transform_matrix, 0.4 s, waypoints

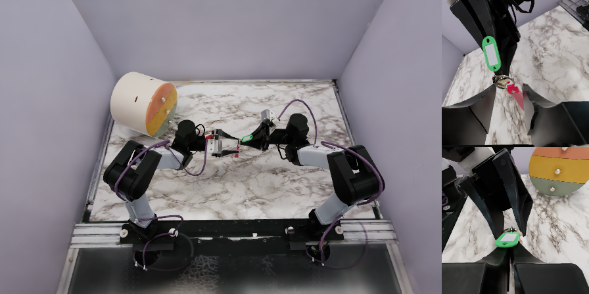R 291 -47 187, 5 100 -1, 100 -5 -3, 2. L 284 -16 170, -5 -100 -2, -89 5 -44, 43. Camera -173 44 954, 50 -1 -87, -2 -100 0
right matrix: 0.029 0.998 0.050 0.291 0.007 -0.051 0.999 -0.047 1.000 -0.029 -0.009 0.187; gripper: 0.002
left matrix: -0.444 -0.895 -0.050 0.284 0.006 0.053 -0.999 -0.016 0.896 -0.443 -0.018 0.170; gripper: 0.043

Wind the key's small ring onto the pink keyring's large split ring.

right matrix: 0.018 0.999 0.051 0.292 0.004 -0.051 0.999 -0.047 1.000 -0.018 -0.005 0.189; gripper: 0.000
left matrix: -0.094 -0.994 -0.060 0.290 -0.004 0.061 -0.998 -0.017 0.996 -0.093 -0.010 0.182; gripper: 0.044
